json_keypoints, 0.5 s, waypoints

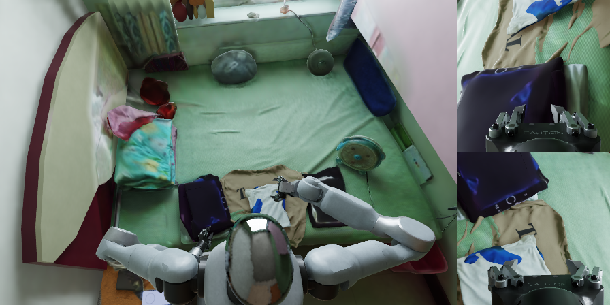R 412 -161 292, 36 36 -86, 93 -20 31, 80. L 251 172 76, 69 -29 -66, -72 -25 -64, 43. Camera -23 49 1462, 49 1 -87, -2 -100 -2
{"right": {"points": [368.6, -204.3, 395.2, 366.1, -151.5, 276.5, 458.8, -171.3, 307.6]}, "left": {"points": [168.3, 207.6, 155.5, 228.4, 164.5, 55.8, 274.1, 180.4, 96.6]}}

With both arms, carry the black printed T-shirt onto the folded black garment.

{"right": {"points": [368.8, -204.3, 395.3, 365.9, -151.5, 276.5, 459.0, -171.3, 307.6]}, "left": {"points": [169.1, 206.9, 143.1, 228.7, 163.6, 43.2, 274.8, 179.6, 84.0]}}
